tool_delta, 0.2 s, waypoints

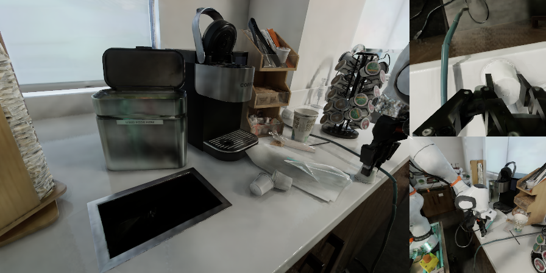R 491 317 476, 0 100 0, -92 0 -39, 33. Camera 351, 2 43 90, 100 -4 0

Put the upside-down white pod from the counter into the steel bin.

R500500498500500500467
